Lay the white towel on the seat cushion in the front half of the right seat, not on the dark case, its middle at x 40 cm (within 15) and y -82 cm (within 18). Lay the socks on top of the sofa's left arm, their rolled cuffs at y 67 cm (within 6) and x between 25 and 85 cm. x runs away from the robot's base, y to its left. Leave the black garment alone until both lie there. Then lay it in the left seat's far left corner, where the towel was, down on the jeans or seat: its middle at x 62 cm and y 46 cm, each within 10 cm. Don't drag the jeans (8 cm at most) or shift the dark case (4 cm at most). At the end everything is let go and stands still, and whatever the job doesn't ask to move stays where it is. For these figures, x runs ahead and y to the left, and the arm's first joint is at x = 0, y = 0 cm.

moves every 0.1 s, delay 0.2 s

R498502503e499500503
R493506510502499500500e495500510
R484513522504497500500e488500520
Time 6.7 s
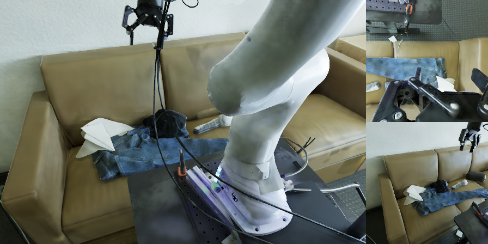C540 R472574424485593467406476474089e539473349

R476521532506496500500e481502531
R469529540508495501500e475504540
R462536545510493501500e471508544
R456542547511492501500e465514548
R450550548511491501500e459521551
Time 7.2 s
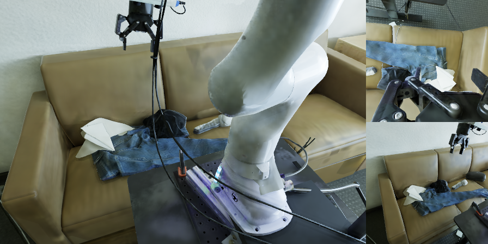C540 R459586440486596478409478464089e530476364

R446558546512489502500e454528550
R443564541513488502500e451536547
R441569535514488503500e450543542
R442573528514488503500e451549537
R443576520513487503500e451555531
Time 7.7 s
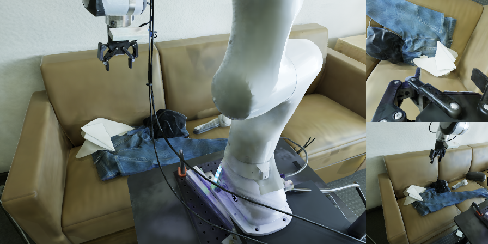C540 R432618462485599497420486442089e508492387

R446576511513486504500e454559523
R450573503512487505500e459561516
R458570496511487505500e465560510
R464565490510488504500e470558505
R470557487509489504500e476553501
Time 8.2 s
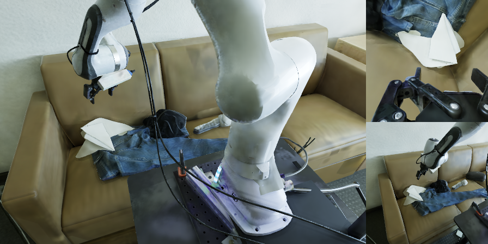C540 R406658465477596514438496422089e487520399

R476549485508490504500e482546498
R483538487506492504500e487538497
R489527490504495503500e492527497
R493514494502497501500e496515498
R496503499e499505499
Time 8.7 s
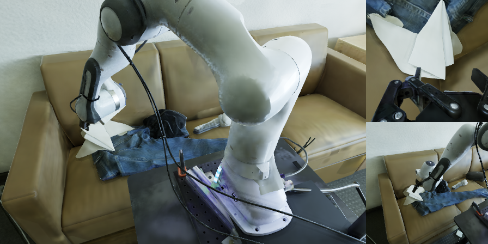C540 R395682457468592521451503413089e477542399

R499498503
R500499502
hold
hold
R499502501501500500460
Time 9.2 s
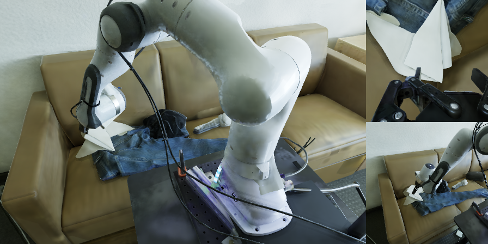C540 R394683457468592521453504412089e476545399

R498505501501500500460
R497507501501499500460
R496507502500499501469
R497506504501499500479
R498505503501499500490
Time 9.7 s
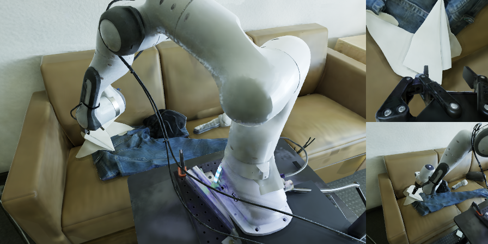C540 R393685457468592522453505412055e476547399

R497506501
R496506501500499500500
R497506503
R498506503501499500500
R497507502501498500500
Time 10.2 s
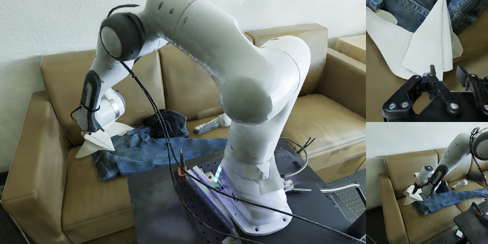C540 R392688458468592522455505411044e476551399

R497506501
R497506502
R497506502501499500500
R497506502
R497507502
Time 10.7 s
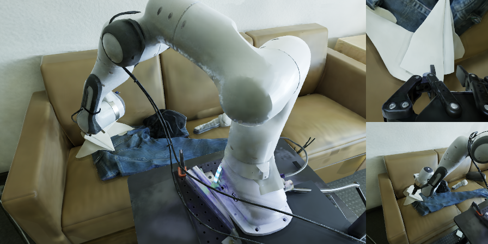C540 R391691459468592522457506410044e475554399

R497506503
R497506503
R497506502
R498507502
R498506502
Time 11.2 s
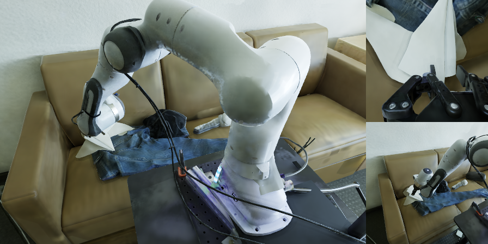C540 R390694459467592522457507410044e475558399

R497506502
R497506502
R497506502
R498506502
R497506503
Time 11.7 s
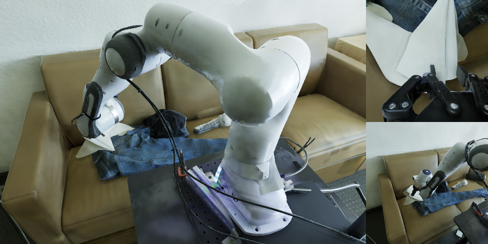C540 R389697460467592522457507410044e476562399

R497506502
R497506502
R498507502
R498506502
R498507502
